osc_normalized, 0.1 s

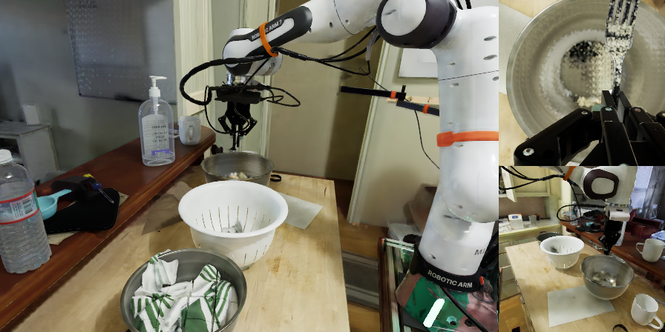R 603 -194 217, 0 7 -100, 97 25 2, 10. Camera 221 636 511, 34 -86 -38, -92 -39 5

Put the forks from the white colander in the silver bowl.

[0.007, -0.013, -0.093, -0.012, -0.006, -0.008, 0.99]
